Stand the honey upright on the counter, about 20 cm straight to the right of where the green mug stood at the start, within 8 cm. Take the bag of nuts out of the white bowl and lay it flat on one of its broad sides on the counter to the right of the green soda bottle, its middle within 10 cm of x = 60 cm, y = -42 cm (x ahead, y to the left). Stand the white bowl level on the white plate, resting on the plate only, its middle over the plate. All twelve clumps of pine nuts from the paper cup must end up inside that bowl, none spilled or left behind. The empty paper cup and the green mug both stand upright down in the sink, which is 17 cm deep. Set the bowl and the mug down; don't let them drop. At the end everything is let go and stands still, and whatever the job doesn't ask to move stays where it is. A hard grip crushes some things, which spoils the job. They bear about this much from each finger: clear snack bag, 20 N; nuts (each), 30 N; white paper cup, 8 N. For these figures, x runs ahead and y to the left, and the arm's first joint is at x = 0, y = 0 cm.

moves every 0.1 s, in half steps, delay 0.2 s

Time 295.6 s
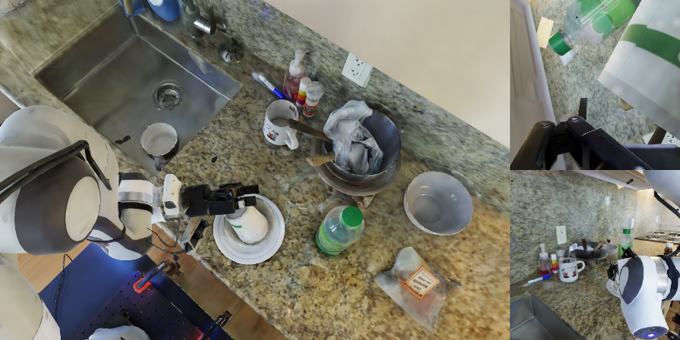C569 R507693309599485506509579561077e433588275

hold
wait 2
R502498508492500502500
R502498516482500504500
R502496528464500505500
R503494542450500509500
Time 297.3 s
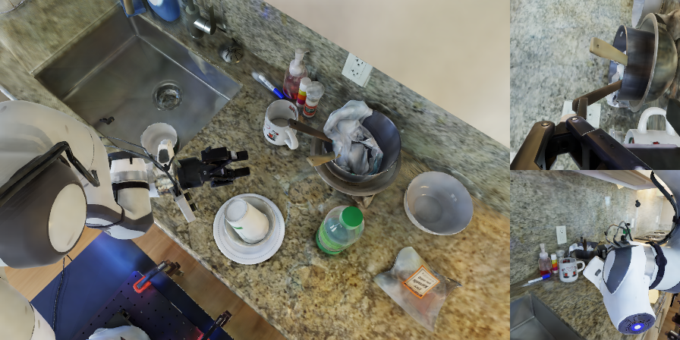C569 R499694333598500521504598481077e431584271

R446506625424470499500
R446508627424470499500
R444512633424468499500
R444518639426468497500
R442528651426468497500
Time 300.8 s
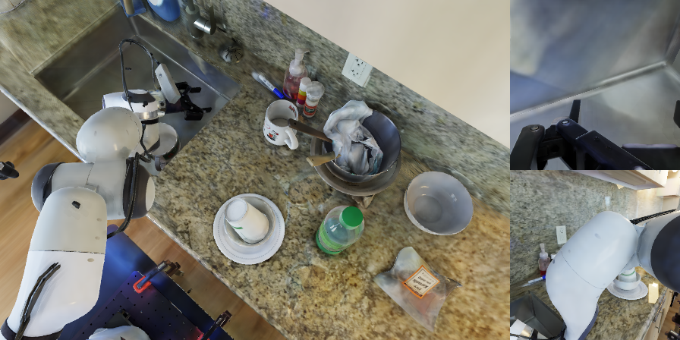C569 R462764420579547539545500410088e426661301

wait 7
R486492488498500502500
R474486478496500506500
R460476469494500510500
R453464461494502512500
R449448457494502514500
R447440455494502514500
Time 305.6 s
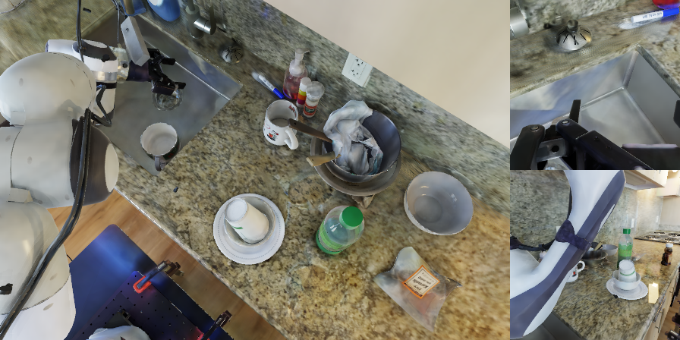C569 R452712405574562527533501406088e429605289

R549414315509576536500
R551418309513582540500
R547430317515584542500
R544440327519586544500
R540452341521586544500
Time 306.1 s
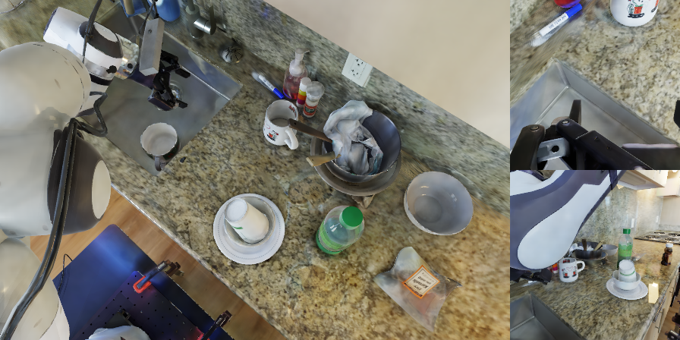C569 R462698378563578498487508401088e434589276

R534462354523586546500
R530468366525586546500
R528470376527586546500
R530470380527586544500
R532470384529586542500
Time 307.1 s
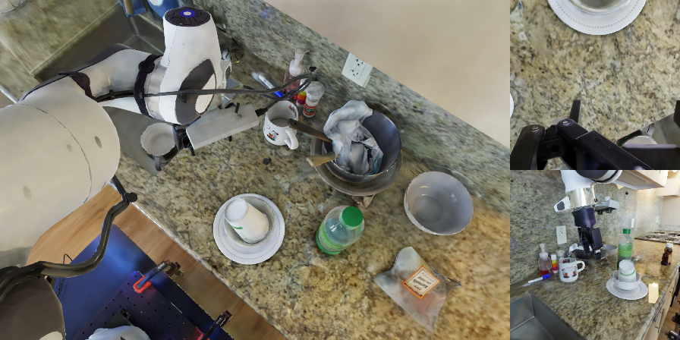C569 R479687332493599486406488467088e438571243

R547486403514594530500
R549490405510598530500
R551492407506598530500
R551492409502598530500
R551492411500598530500
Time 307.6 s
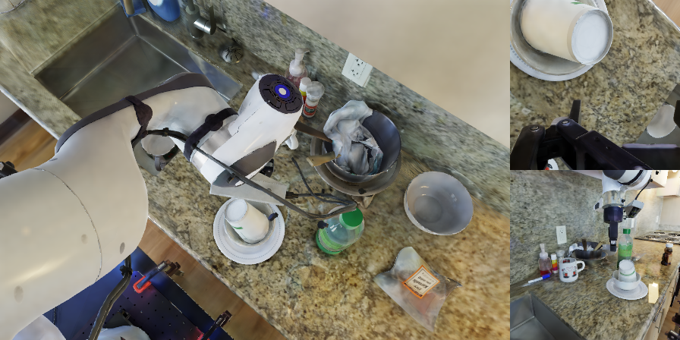C569 R491687313470595504407470521088e438569233

R549494417500598532500
R547494423497598536500
R537500437497592544500
R529504448497588552500
R516516470497580562500
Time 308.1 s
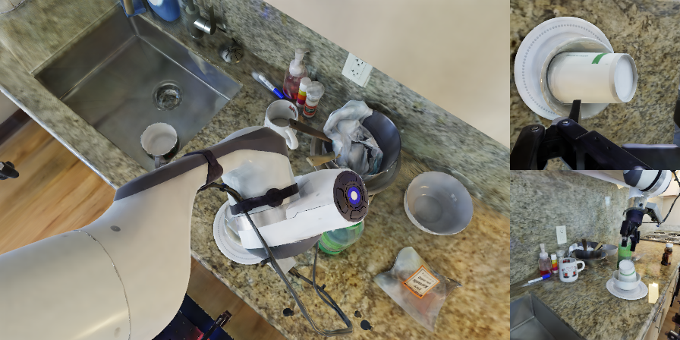C569 R501688296458588524441454567088e441569229

R510526484497574570500
R506534500497568576500
R508536510499566580500
R510538514499562582500
R512538512499562582500
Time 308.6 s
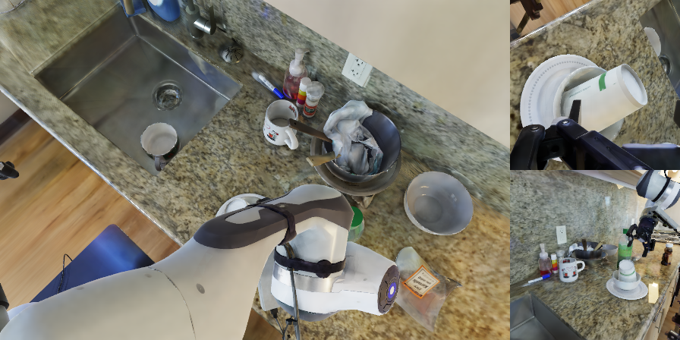C569 R500692291441567546498442582088e452572230

R514538510499560582500
R516536510499560582500
R518532508499556576500
R520530506499552570500
R520522506499542558500
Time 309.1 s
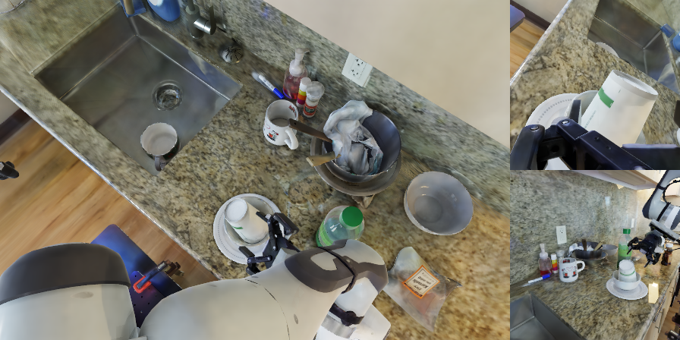C569 R497700292436534569553455572088e469580234

R520516504499536550500
R520508504497526536500
R520504504498520528500
R520498504498514518500
R520494502498510512500
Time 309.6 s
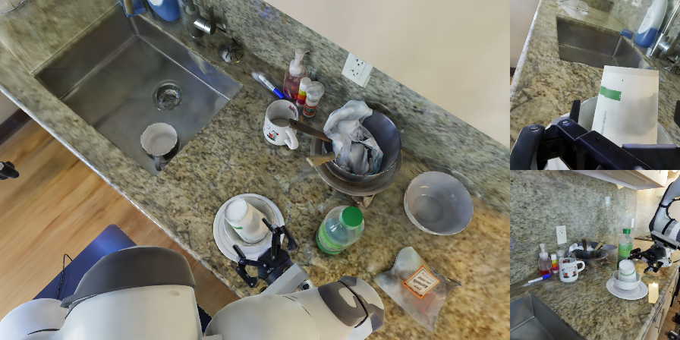C569 R497704292443517580575472560088e478587235

R520494502498508508500
R520494502498508506500
R520494500498508506500
R516496500498506504500
R512496498
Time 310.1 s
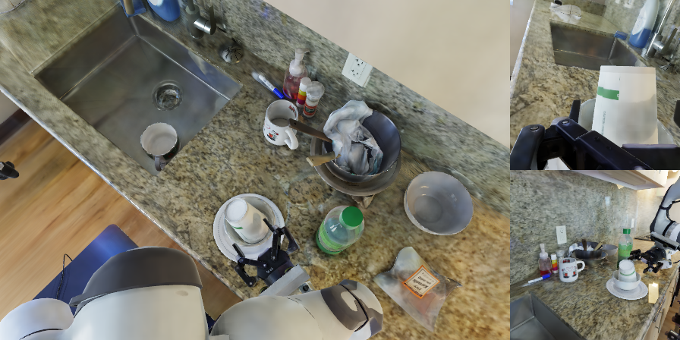C569 R498704293444515582578475558088e480588235

R506498500
hold
hold
hold
hold
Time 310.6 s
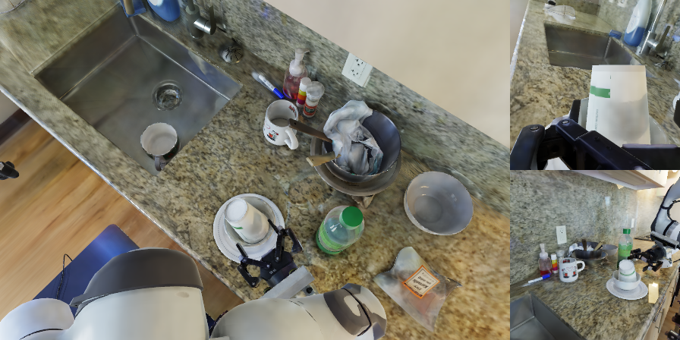C569 R500703292446515583579476556088e480589235

R490508516500496500500
R480516530500494500500
R471520544500492500500
R467524552500492500500
R467524552
R469524548
R473522540
R476520534
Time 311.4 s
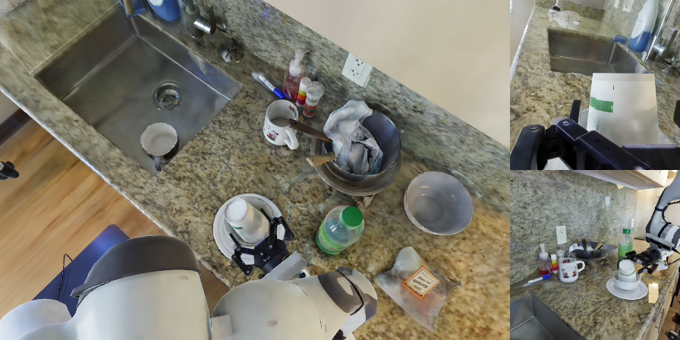C569 R495705300442513581578477559088e480590238

R480516520496502496486
R486514510496502496486
R490512504496502496489
R492512502
R492510500
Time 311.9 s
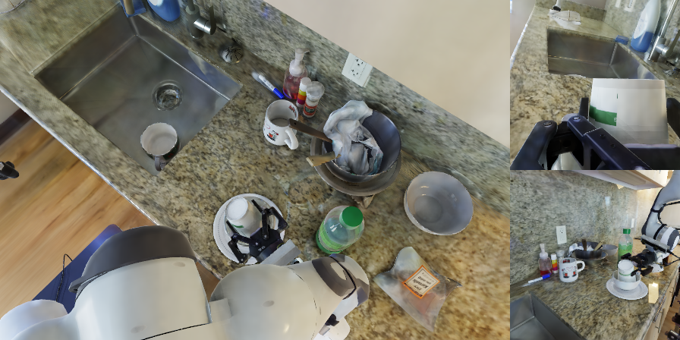C569 R493706304442513581577478559074e480590241

R492510500
R492508502
R492502502
R496498500
R498496498
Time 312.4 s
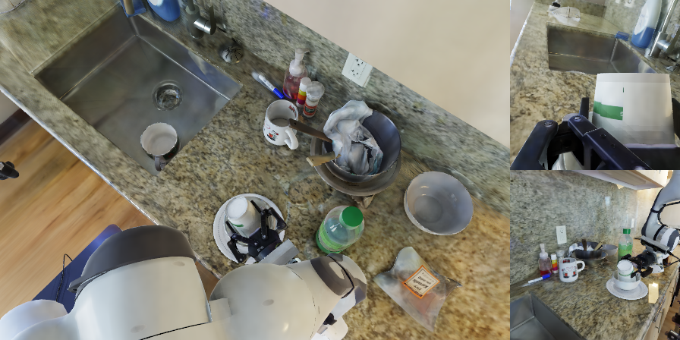C569 R492708305443515581578479559074e480590241

R500494498
R500494498
R500496498
hold
hold
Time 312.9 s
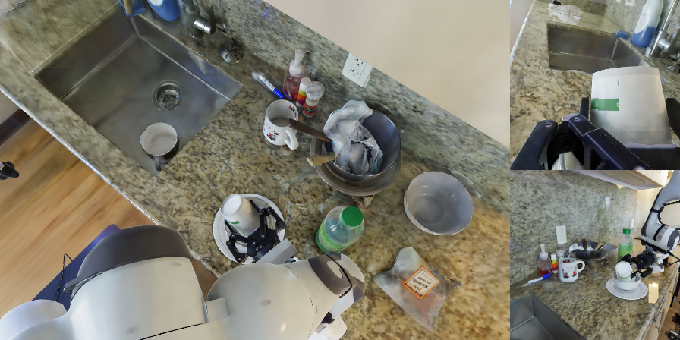C569 R491707305443515581577477559074e479590241

hold
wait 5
R500500500502498500507
R500500500502498500507
R500500500502498500506
hold
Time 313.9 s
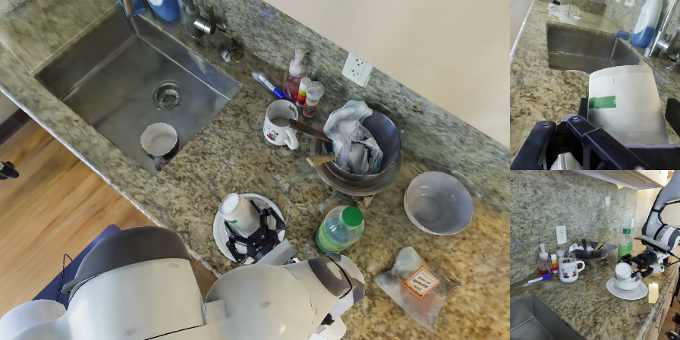C569 R492707305443515581577477559082e479589240

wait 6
R498504502502494500500
R496506502502490500500
R494508504504488498500
R494510506504486498500
R494508506504488498500
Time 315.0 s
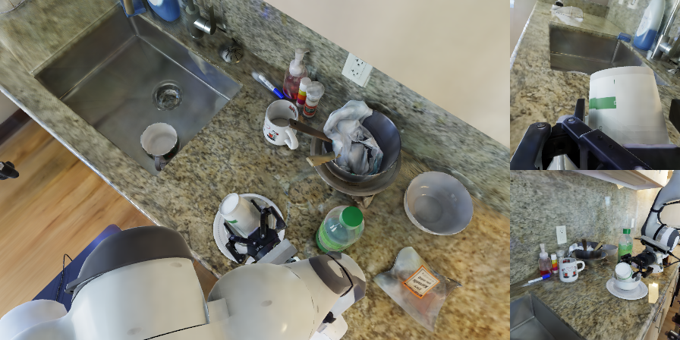C569 R491707305441514579575475561082e480590241

R494508504504488498500
R496506502502492498494
R498504500500494498494
R500502500500496500495
hold
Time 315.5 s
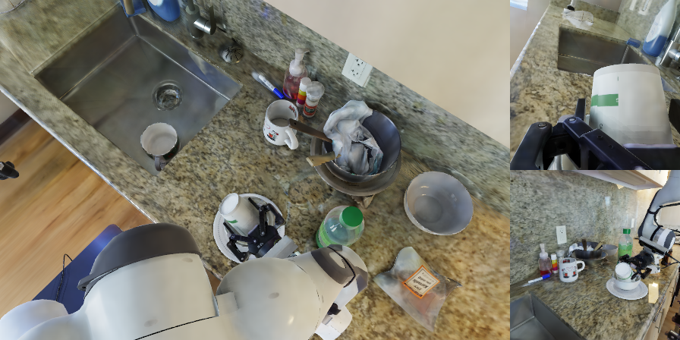C569 R490708306436513576571473565076e481592242

hold
hold
hold
hold
hold
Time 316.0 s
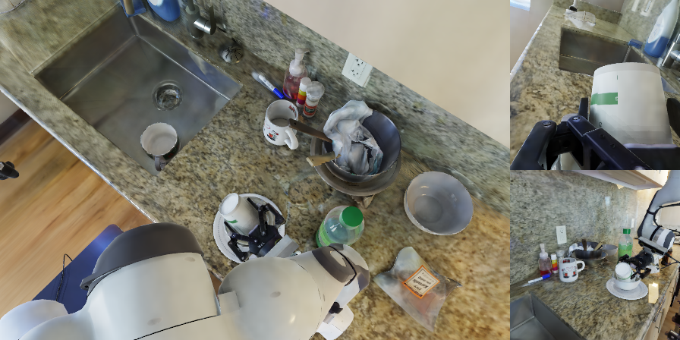C569 R490708306435513575570473566076e482593242

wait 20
R498496502500502500505
R494494502500502500505
R494494502500502500505
R494494502
R496494502500502500492
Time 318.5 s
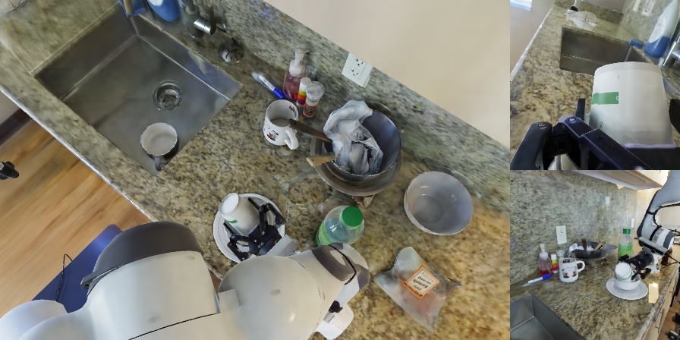C569 R490709306435513575570473566081e482593242

R496494502500502500492
R496494502500502500494
R496494502
R498494502
R500494502
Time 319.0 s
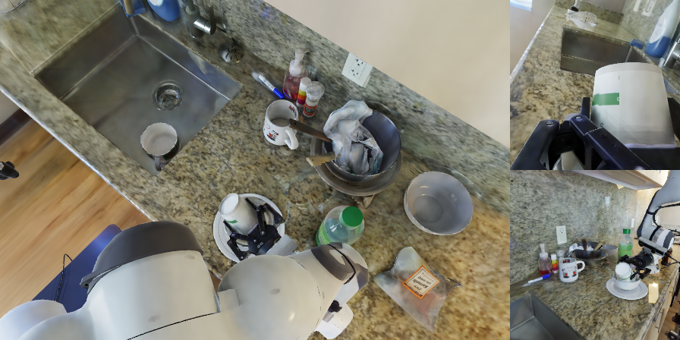C569 R490709306435513575570473566072e481593242

R502496502
hold
hold
hold
hold
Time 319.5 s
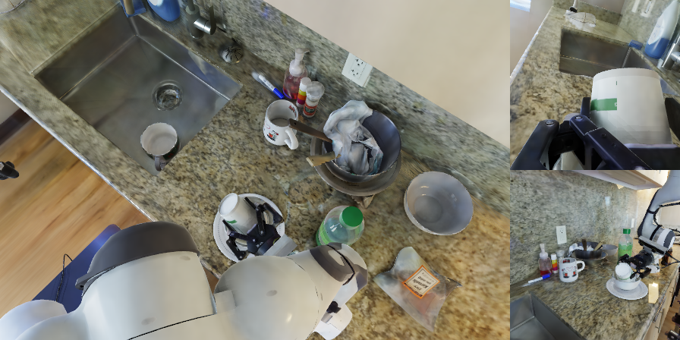C569 R489707306436513575571473565072e481592242

R500504500
hold
hold
hold
R502504500
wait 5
R502502500
R502504500
R502504500
R504504500
R504506498
R504506500
R504504500
R504504500
R504504500
R504504500
R504504500
R504504500
R504504500
R504504500
hold
hold
hold
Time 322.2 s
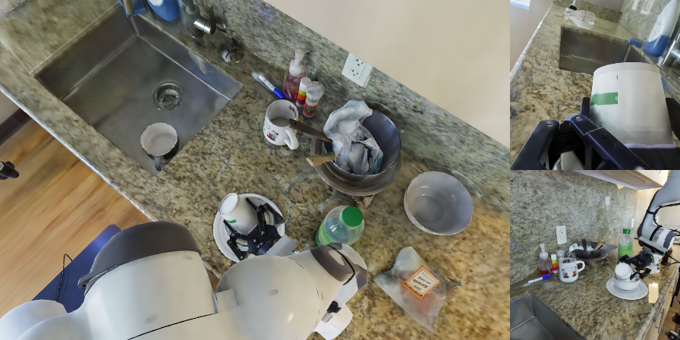C569 R490709306436514575571473565072e481592242

R498496498
R498496498
R498496498
R498496498
R500496498
R500498498
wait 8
R500504498
R500504500
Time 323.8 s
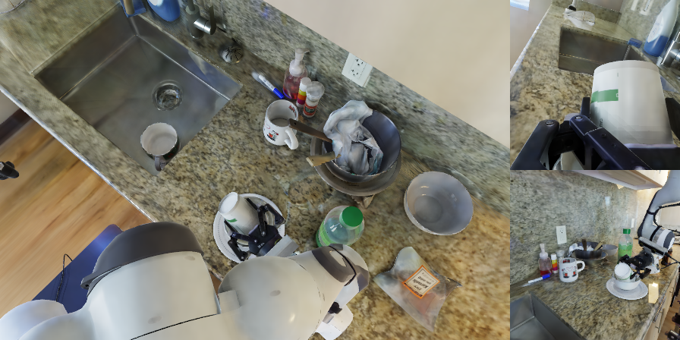C569 R491709306436513576571473565072e482593242

R500506500
R500506500
R500506500
R500506500
R500504500
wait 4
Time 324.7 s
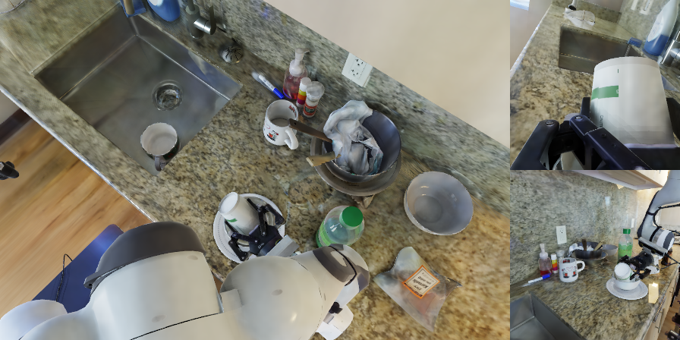C569 R491709306436513576571473565072e482593242

R500502500
R500504500498500498500
R500504500
R500506500496500496500
R500506500496500496500
R502508500494500496500
R502508498494502494500
R502510498494502494500
R502508498494502494500
R502508500494502494500
R502508500494502494500
R502508500494502494500
R500508500494502494500
R498506500494502496500
R496506500
R494504500
R494504500
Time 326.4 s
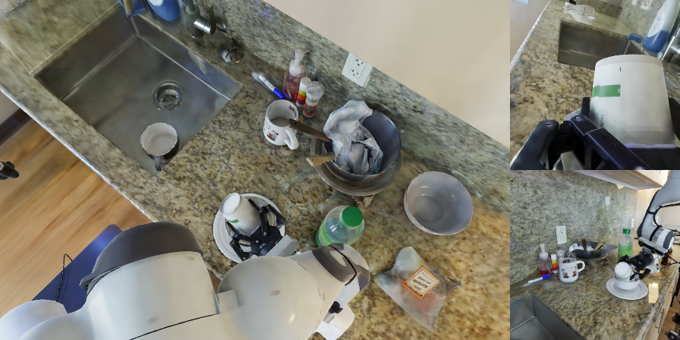C569 R492710305437517576571472565073e481592242

R494502500
R496502500
R496502500
hold
hold
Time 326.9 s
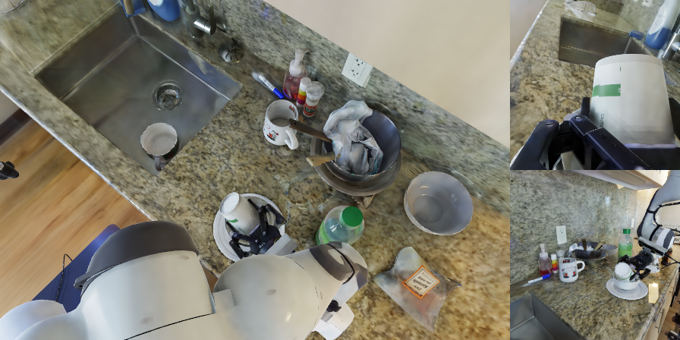C569 R491710306437518576570472565073e481592242

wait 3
R500492498
R498480500
R498470500
R498460500
R502450502
R504442502
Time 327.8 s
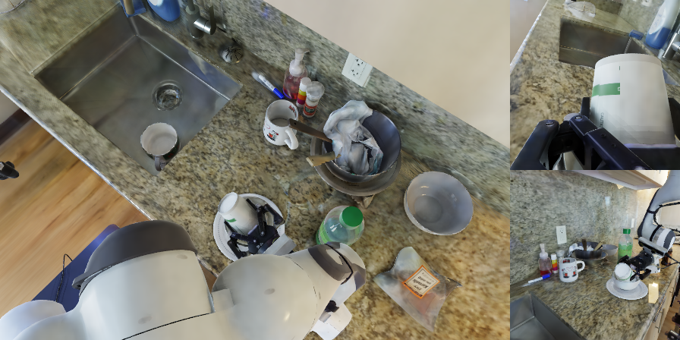C569 R490710306437518576571474565073e480591242

R506428504
R506418502
R504408502
R502402500
R500408498
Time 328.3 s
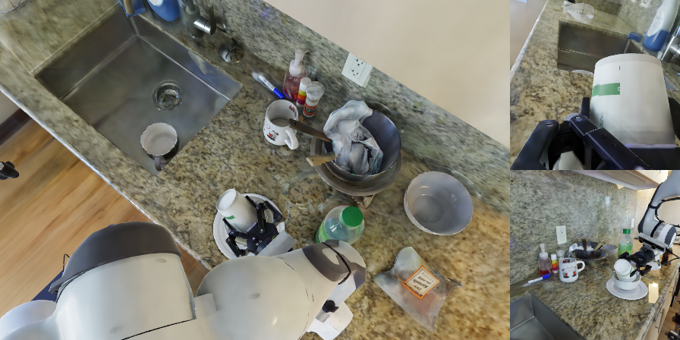C569 R490704306438519576572474565073e475587240

R498418496
R498436494504496502500
R498450494504496502500
R498460494506496502500
R500466494506496504500
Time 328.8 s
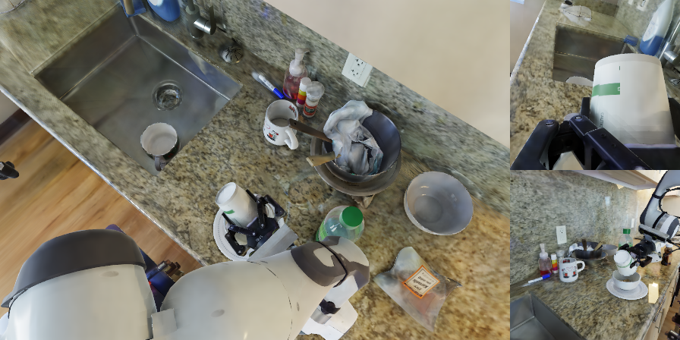C569 R490695307439520576572474565073e470582238

R500468496506496504500
R502466496506496502500
R504470496
R506478498
R506486500
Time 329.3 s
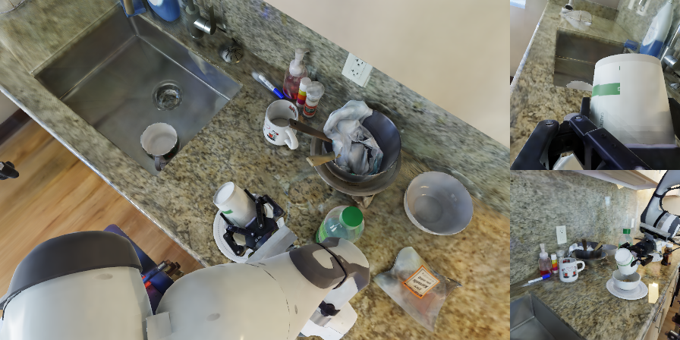C569 R489693306438518576571473565073e469581237

R506494500
hold
R502504500
R502504500
R502504500
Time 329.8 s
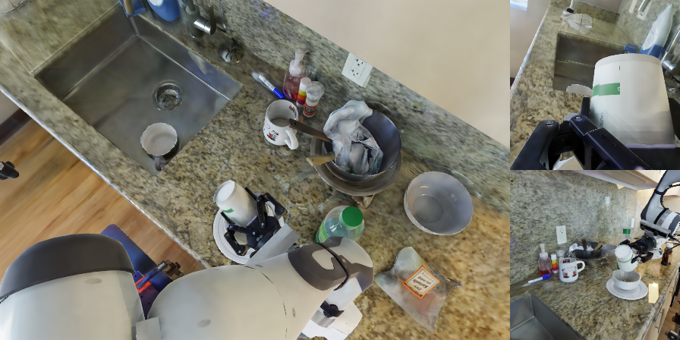C569 R490690306437518576571473565073e468580237

R502504500
R500504500
R500504500
R500504502
R500504502
R500504502
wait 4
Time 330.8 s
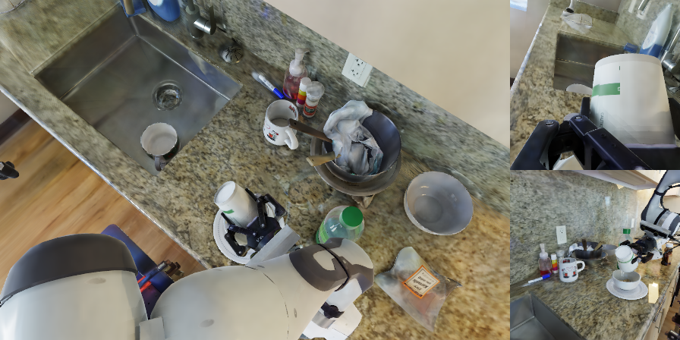C569 R490691306437517576571473565073e468580237

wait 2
R496500504490498496500
R494500510482498492500
R490498522464498485500
R484496530450498477500
R475488542434496469500
R465482546425498463500
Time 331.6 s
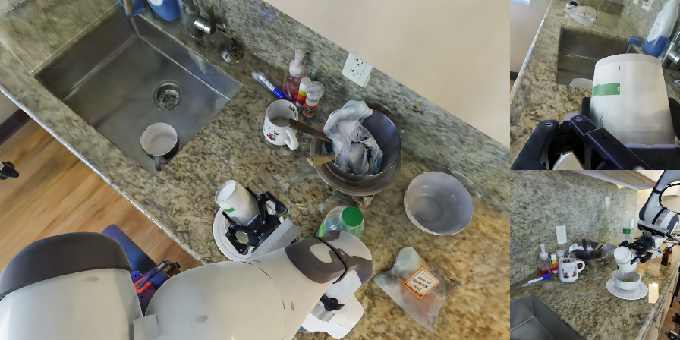C569 R491693308436528572569479569073e464578237

R459478547417498459500
R457478545415500455500
R457484549419496449500
R459492555423494443500
R459504569433486435500
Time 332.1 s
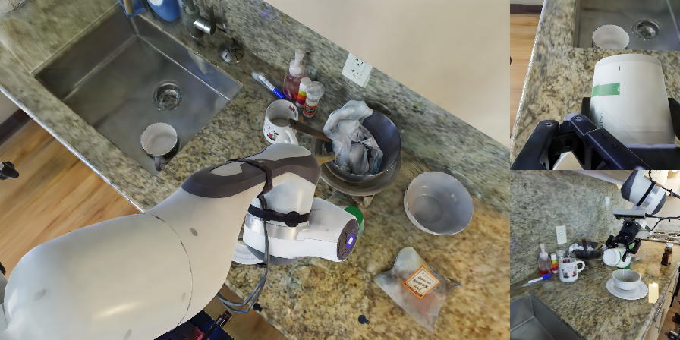C569 R485691318445573541561503579073e446571236

R459510583443478431500
R457518599457468429500
R456526609465460429500
R458536619473454428500
R458544629479450428500
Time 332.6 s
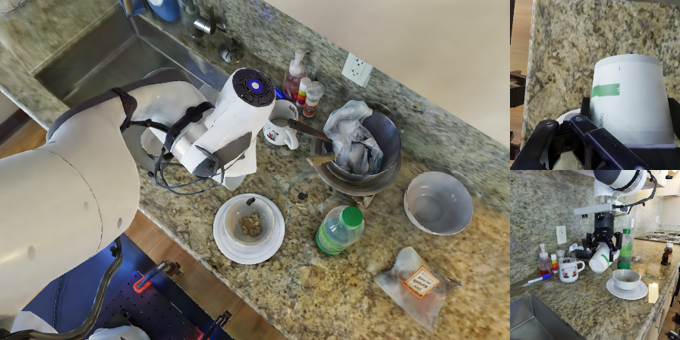C569 R476692331481598499550510586073e438570241

R456550637487448428500
R454554643493446430500
R452558647499446430500
R452562649503444430500
R454564649509444430500
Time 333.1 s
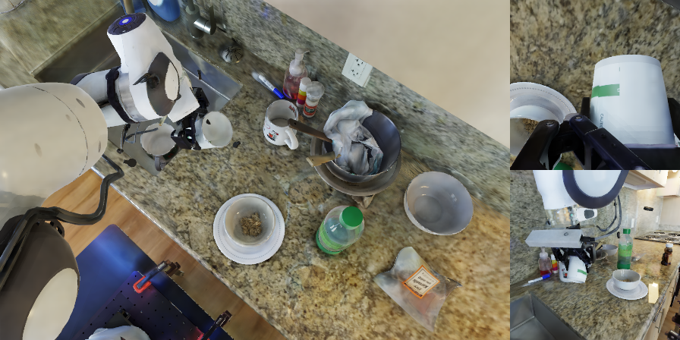C569 R469699353533594490521503598073e437577257

R456566647511444430500
R456570651511446432500
R454574655511448434500
R450586661507458450500
R446596665503466464500
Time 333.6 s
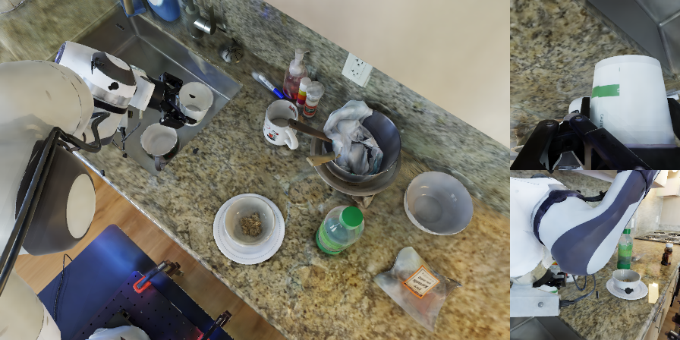C569 R461710379570569516484494598073e431591277

R446608665494484488500
R448616663488498508500
R452626645484504518500
R454636627482508524500
R461646589484504518500
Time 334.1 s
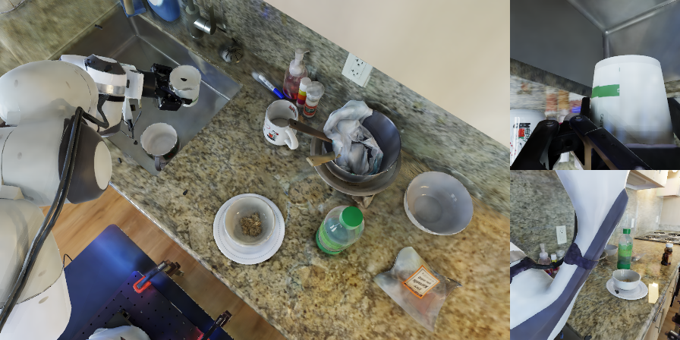C569 R453728406574563522475495597073e425617295

R467652562488502514500
R473644540490498508500
R476632526492496504500
R472600520494494502500
R468570518494492502500
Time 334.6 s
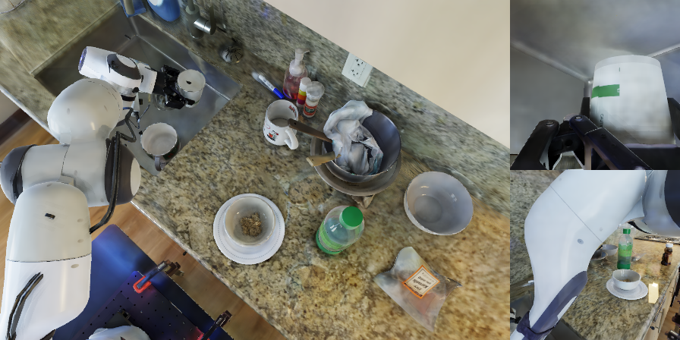C569 R452753415570570515481498598073e424646302

R468536518494492500500
R468512516494492500500
R468502514494492500500
R468500510494490500500
R468500506492490500500
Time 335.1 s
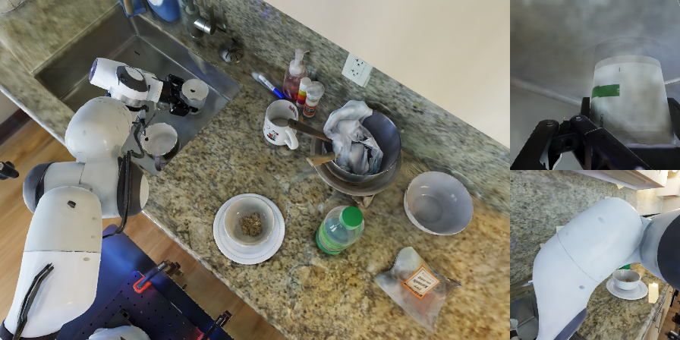C569 R452762416570570515481497598073e423660301

R468502502492490500500
R472502502494492500500
R482502500496494500500
R494500500
hold
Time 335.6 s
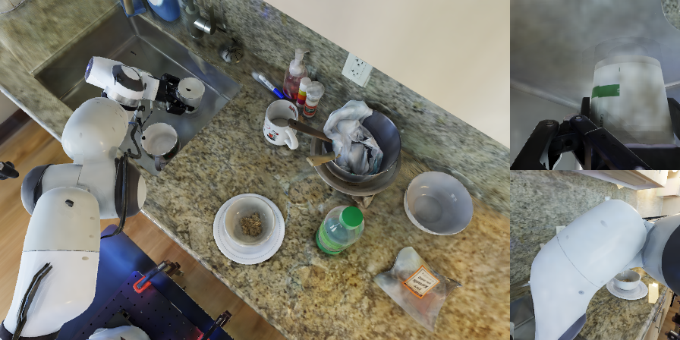C569 R448762417569571516478500597073e421662301

R506500500
R506500500
hold
hold
hold
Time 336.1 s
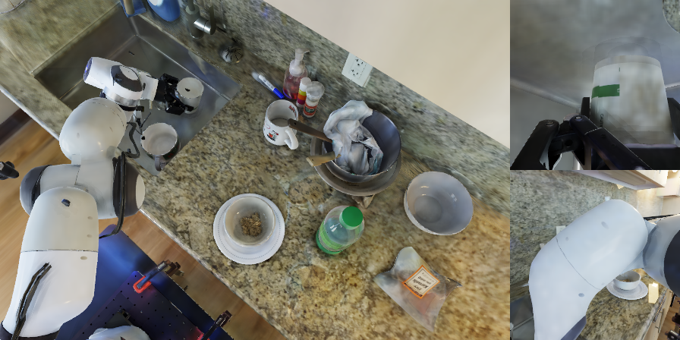C569 R448762417569570516477501597073e421662301

R500510500
R498518500
R498526502
R498532502
R498532504
R498530506
R496520508e490560484
R494516506e490548486
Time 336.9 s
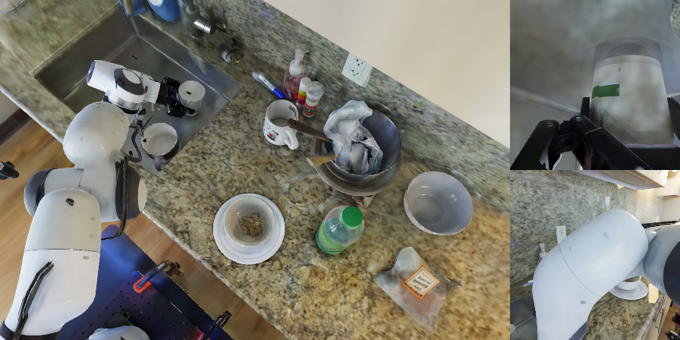C569 R449766416569571515477501597073e421666300

R496514502500500500515
R496510498500500498515
R496508498500502500513
R496504498
hold
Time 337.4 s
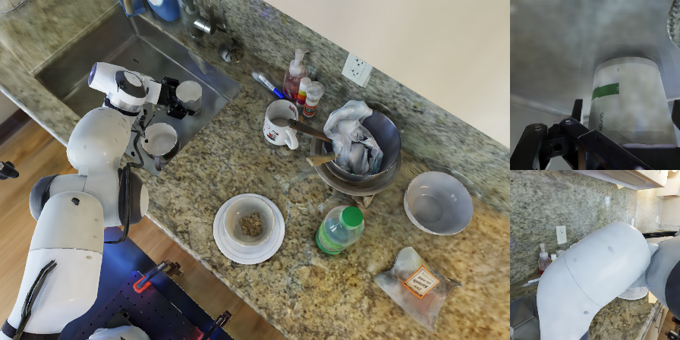C569 R449768417568571517477500597088e420671299

hold
hold
hold
hold
hold
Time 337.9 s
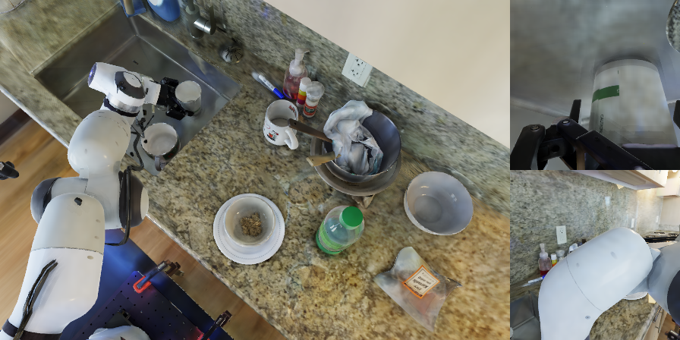C569 R448768417569571516478500597088e420672298

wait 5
R488492498
R478484494498500502500
R468476492
R462468489498500504500
R460460485498500506500
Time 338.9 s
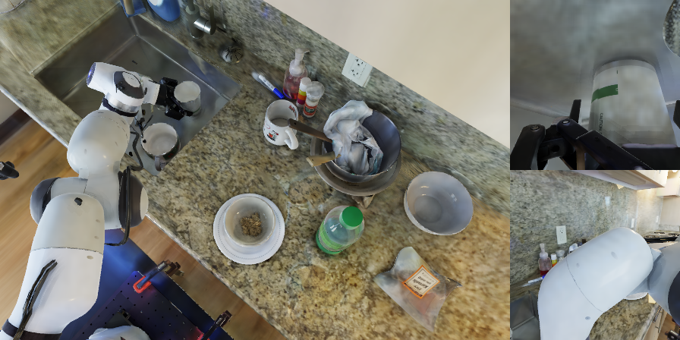C569 R446767417568572516477500597088e419671299

R462454483500502506500
R462442479500504506500
R462434477500504506500
R466422476500504506500
R472412472500504506500
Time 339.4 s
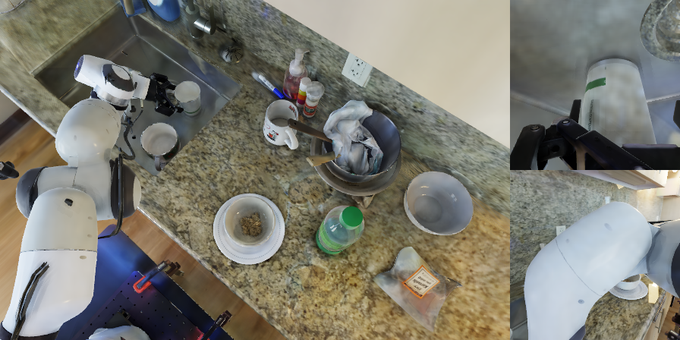C569 R438760417565574516475501597088e418660301

R480384470500506506500
R486360466498506506500
R495338464498506506500
R497326462498506504500
R501342460498504502500e508346468
